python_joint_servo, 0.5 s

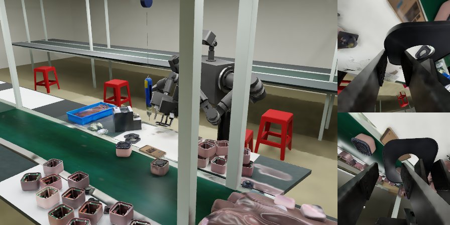R joints 156 -108 21 88 28 -95 23, 431 20 183, 55 32 -77, -78 52 -34, 36. L joints -138 -102 154 -99 -38 109 -142, 385 57 151, 16 -24 -96, 83 -48 26, 21. Camera 1340 1479 853, -53 -78 -34, -83 56 0
right.servo_j([2.722, -1.889, 0.363, 1.530, 0.485, -1.662, 0.400])
right.gripper.move(0.036)
left.servo_j([-2.414, -1.777, 2.684, -1.729, -0.655, 1.894, -2.479])
left.gripper.move(0.021)

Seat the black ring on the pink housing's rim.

right.servo_j([2.751, -1.902, 0.406, 1.609, 0.509, -1.768, 0.430])
left.gripper.move(0.004)
